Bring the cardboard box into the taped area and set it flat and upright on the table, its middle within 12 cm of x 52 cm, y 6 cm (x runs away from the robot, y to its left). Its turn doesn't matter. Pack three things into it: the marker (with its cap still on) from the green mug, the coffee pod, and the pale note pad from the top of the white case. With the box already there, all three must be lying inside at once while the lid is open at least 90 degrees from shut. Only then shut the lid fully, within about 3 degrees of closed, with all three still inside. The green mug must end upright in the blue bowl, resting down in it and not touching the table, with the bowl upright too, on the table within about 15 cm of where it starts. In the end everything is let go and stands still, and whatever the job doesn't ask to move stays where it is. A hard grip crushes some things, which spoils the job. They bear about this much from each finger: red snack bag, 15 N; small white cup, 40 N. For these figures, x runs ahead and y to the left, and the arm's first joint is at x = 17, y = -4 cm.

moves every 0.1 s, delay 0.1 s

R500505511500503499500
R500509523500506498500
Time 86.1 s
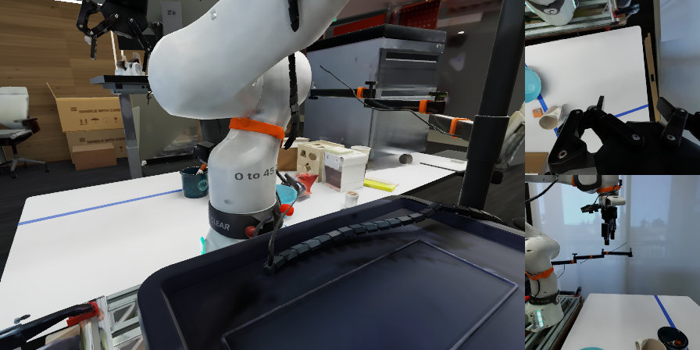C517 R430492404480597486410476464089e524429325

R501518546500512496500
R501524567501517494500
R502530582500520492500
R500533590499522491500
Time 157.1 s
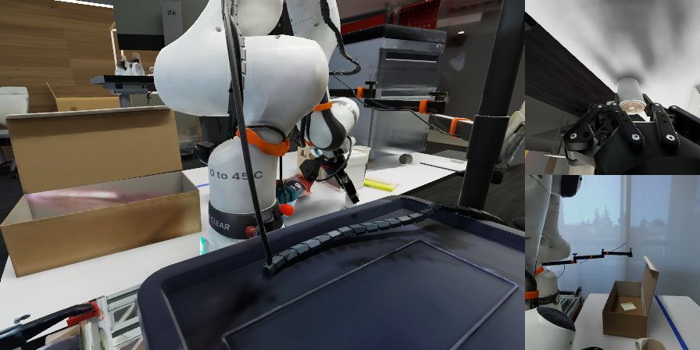C517 R580588462552586501499500600042e514437414

R490461500
R487454497
R486462492
R487473489
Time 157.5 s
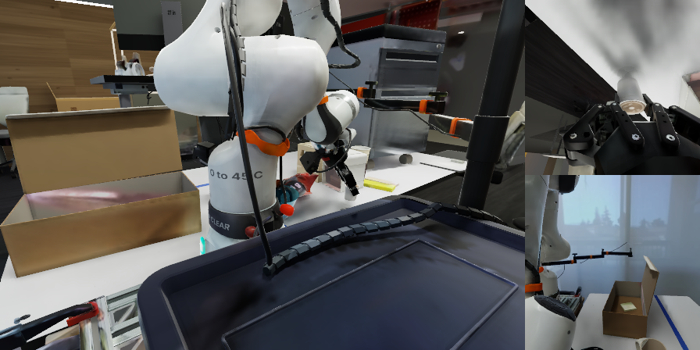C517 R580581465551586502499498600042e514434411

R488484487
R490490488497501500500
R492493489497501499500
R493493490497501499500
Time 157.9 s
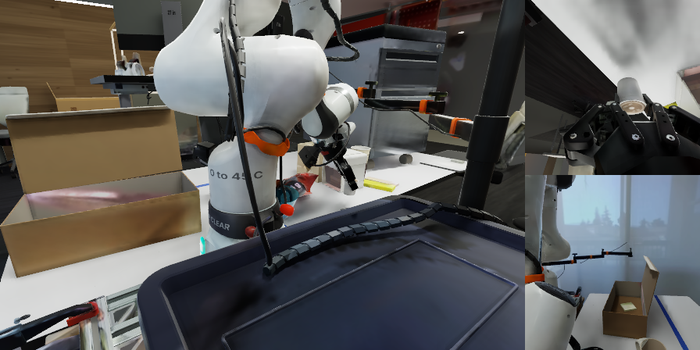C517 R578578464551586502499498600042e513430406

R493492492
R495493495
R497495497
R500498499
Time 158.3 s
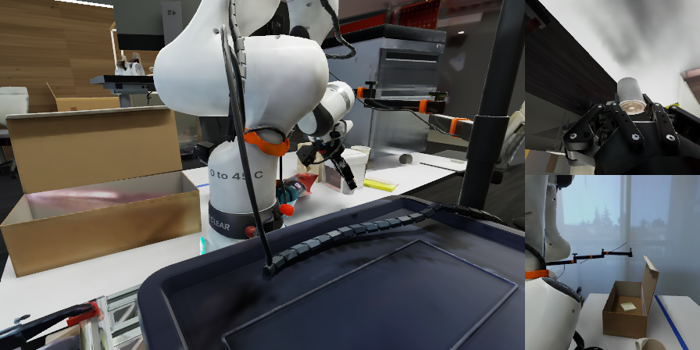C517 R577576463552586500500500600042e512429405

hold
R502502501
R502502501
R502502501
R502502501
R502502501
R502502501
R502502501
R502502501
R499489501
R496477501
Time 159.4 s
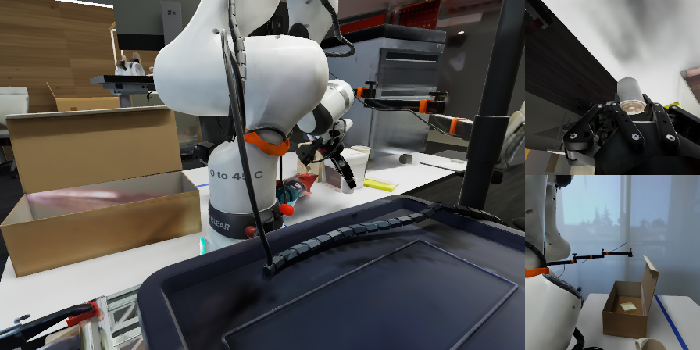C517 R576575462551586500500500600042e511428403

R476460498501498498500
R455446496502497496500
R429445490503495495500
R412449484503495495500
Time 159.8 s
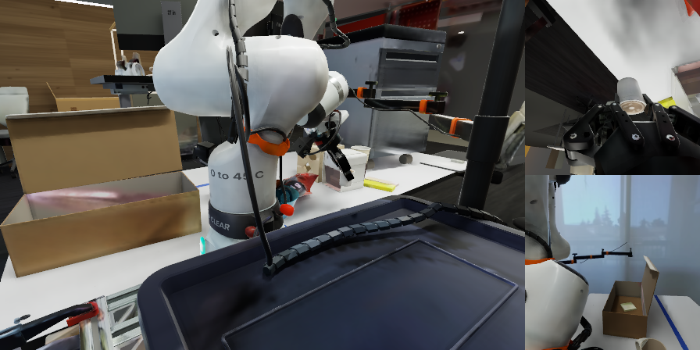C517 R569566464554584501497501600042e507423394

R403458479504495495500
R402465477505496495500
R404470476505495496500
R407473476505495497500
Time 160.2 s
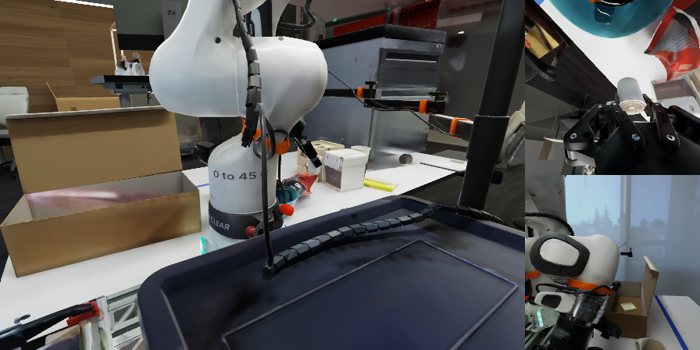C517 R544557461558582506491499600042e501417379

R409475475504494499500
R410476475504494501500
R411478475504493504500
R412479475503492505500
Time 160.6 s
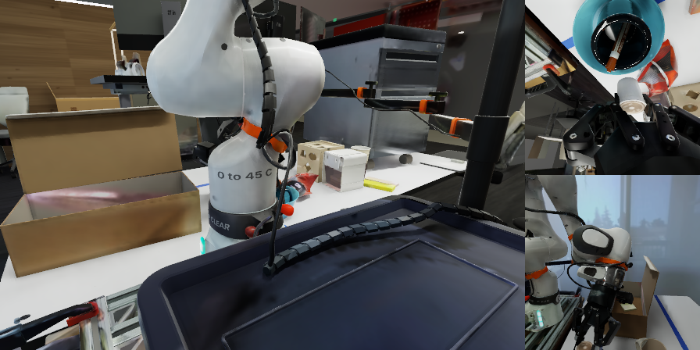C517 R514552455557581511484499599042e497415366

R413482474502491507500
R414484474500489508500
R414488474499489509500
R414492474498489509500
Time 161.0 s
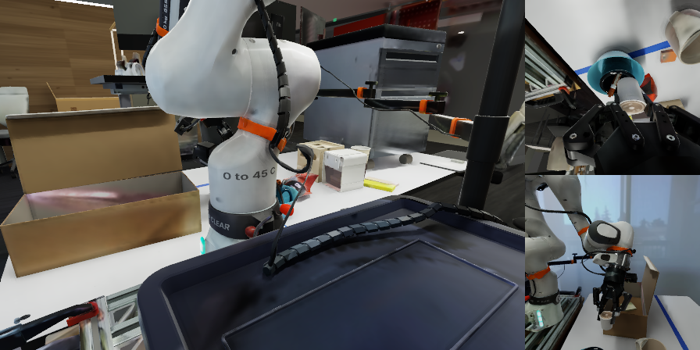C517 R486548448549586516475497597042e497415357

R414499473498489507500
R414505474497489506500
R414515475497491505500
R414526476497493504500
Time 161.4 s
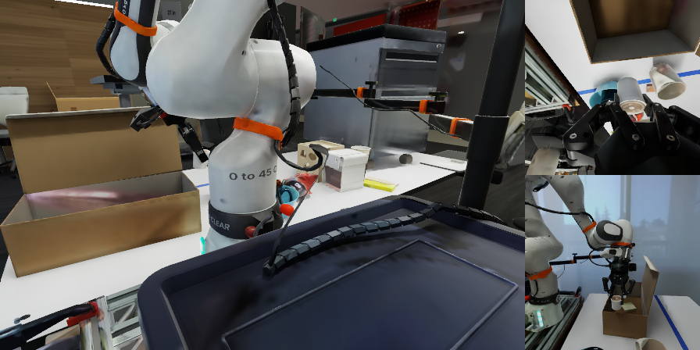C517 R460548438540590519463497593042e496415356

R417541477497495503500
R418554478497496502500
R429565482497498502500
R439572487498499502500
